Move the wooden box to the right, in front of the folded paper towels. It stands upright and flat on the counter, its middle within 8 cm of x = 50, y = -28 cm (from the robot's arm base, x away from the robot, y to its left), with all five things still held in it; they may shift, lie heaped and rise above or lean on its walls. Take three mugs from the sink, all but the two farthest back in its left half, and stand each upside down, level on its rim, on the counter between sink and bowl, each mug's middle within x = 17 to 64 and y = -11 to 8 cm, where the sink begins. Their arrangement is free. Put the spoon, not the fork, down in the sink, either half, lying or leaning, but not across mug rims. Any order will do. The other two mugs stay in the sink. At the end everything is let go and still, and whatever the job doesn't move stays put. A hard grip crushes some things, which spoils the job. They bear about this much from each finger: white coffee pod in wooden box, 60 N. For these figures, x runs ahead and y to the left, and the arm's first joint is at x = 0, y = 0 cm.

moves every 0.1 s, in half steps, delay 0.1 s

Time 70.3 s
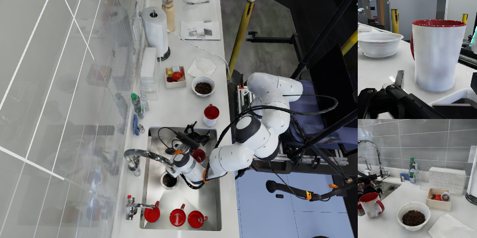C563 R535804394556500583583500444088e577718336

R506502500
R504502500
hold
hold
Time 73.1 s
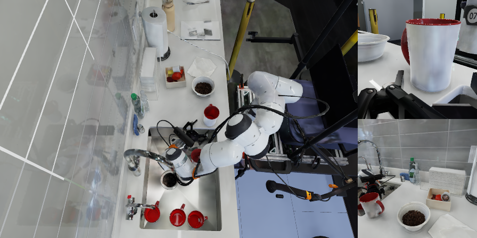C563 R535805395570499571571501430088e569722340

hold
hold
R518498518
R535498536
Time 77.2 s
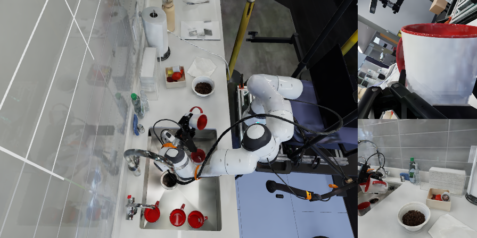C563 R521790398556506582531591472081e583727332

R495476491593504611490
R497474492590506612490
R497474492590506612490e519580501
R497474492592506613490e518578503
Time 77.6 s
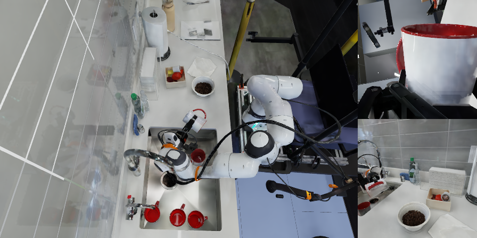C563 R520790398556505583472595512081e587736331

R497476490592506613490
R498476488590506612490
R498476488591506611490e511566509
R500478489591504611490e508550507
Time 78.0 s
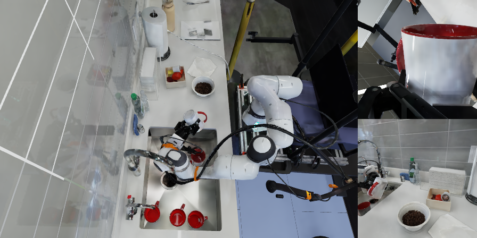C563 R520790398556506582427551546081e590743331

R529484503568504577490
R557486515543504543490
R580488526525504519490e561482484
R570486524517502507490e548466483
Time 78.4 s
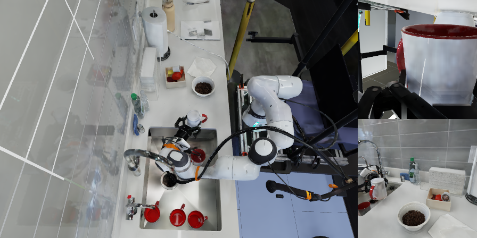C563 R523790400556504583417505556081e593746331

R575488528510500502490
R580486531507500499490
R590484534e550424484
R572482525e529416486
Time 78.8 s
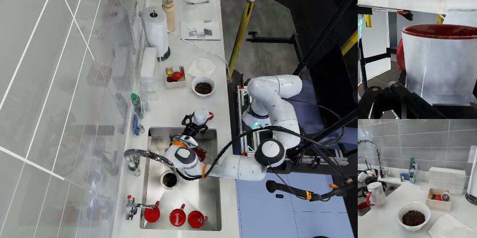C563 R533792405556502583417500556081e600744329

R568488524
R559488520
R554488520e507428494
R547486517504500495490e502434496
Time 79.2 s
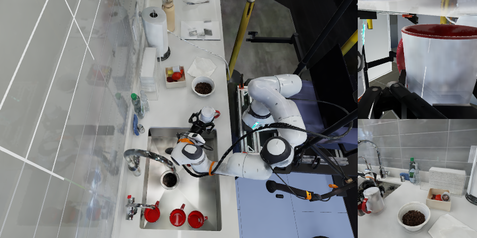C563 R542795409556503583417500556081e605737327

R532492511504500495490
R520494504504500495490
R508494501506500496490
R502492501507500494490e473470502
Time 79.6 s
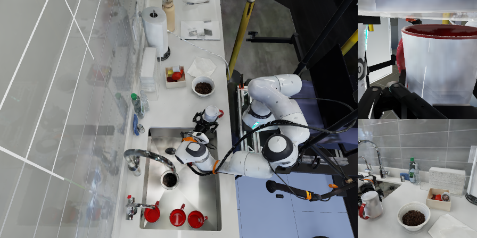C563 R547798411556504582417500556081e606732327

R499494502507500494490e468472504
R497494501507502494490
R496490498507502494490
R495494496506502496490
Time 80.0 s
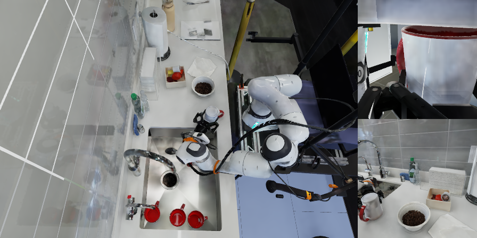C563 R548799411556503583417500556081e604731327

R493500495504500495490
R494500493504500495490e472482504
R494500493504500495490e472482504
R494498493504500495490
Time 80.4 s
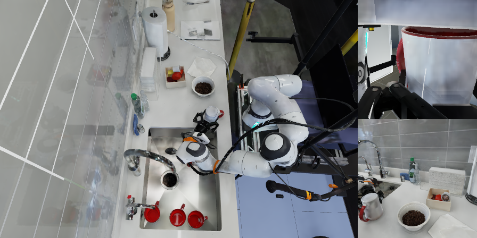C563 R548799411557502582418499557081e603730327

R494498493
R492498493
R492498493
R493498495
